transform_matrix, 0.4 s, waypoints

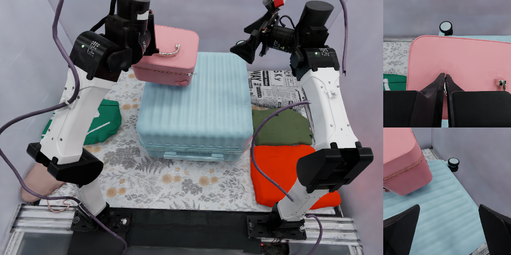R 464 -137 433, 51 85 -11, 86 -50 15, 86. L 414 131 458, 94 1 -34, 1 -100 1, 4. Camera -97 -3 847, 51 0 -86, 3 -100 1
right matrix: -0.071 0.856 0.512 0.464 0.172 -0.495 0.852 -0.137 0.982 0.149 -0.112 0.433; gripper: 0.086
left matrix: 0.344 0.010 0.939 0.414 0.011 -1.000 0.007 0.131 0.939 0.008 -0.344 0.458; gripper: 0.004

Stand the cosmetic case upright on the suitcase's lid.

right matrix: -0.074 0.856 0.512 0.464 0.172 -0.495 0.852 -0.137 0.982 0.151 -0.111 0.433; gripper: 0.087
left matrix: 0.281 0.107 0.954 0.429 0.012 -0.994 0.108 0.086 0.960 -0.019 -0.280 0.445; gripper: 0.000
